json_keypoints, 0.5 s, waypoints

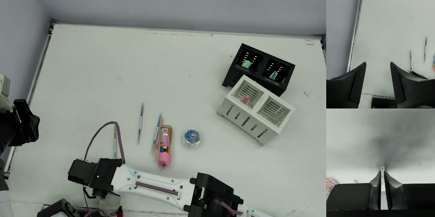R 185 209 12, 24 7 -97, -14 99 4, 7. L 226 394 267, 82 10 -57, 13 -99 1, 51. Camera 20 51 845, 41 2 -91, 6 -100 1
{"right": {"points": [156.2, 200.6, 128.0, 187.0, 196.2, 11.4, 183.3, 222.4, 12.4]}, "left": {"points": [128.4, 382.1, 334.8, 230.9, 359.4, 266.7, 221.7, 429.6, 266.3]}}

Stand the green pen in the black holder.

{"right": {"points": [213.4, 135.8, 228.1, 247.8, 155.4, 114.4, 253.5, 173.4, 121.0]}, "left": {"points": [128.3, 382.0, 334.7, 230.9, 359.5, 266.7, 221.7, 429.4, 266.3]}}
